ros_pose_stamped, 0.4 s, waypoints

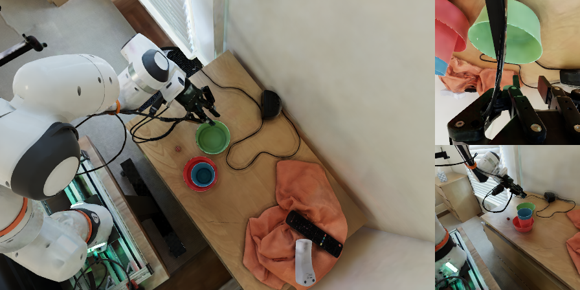R 527 74 105, 30 -74 -60, 82 52 -24, 32. Camera 408 -140 1065, 9 14 -99, 85 -53 0
pose: {position: {x: 0.5266, y: 0.0742, z: 0.1049}, orientation: {x: 0.384, y: 0.808, z: -0.302, w: 0.329}}
gripper: {position: 0.0320}

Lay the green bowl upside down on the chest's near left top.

pose: {position: {x: 0.5489, y: 0.0776, z: 0.1011}, orientation: {x: 0.419, y: 0.761, z: -0.326, w: 0.372}}
